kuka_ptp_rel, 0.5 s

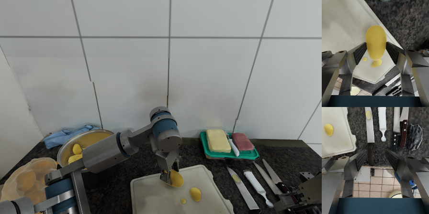R joints 158 -50 -100 -125 95 149 67, 289 -388 140, 26 0 -97, 0 -100 1, 52. L joints -142 -113 155 -78 -32 104 -134, 454 -54 71, 20 -15 -97, 81 -54 25, 53. Torso joints 62. Base. Camera 43 4 641, 87 -2 -50, -2 -100 0

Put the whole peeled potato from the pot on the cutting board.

R: GRIP(54.0)
L: PTP_REL {A1 0.69, A2 0.28, A3 0.46, A4 -0.02, A5 0.34, A6 -0.66, A7 0.01}
L: GRIP(36.5)
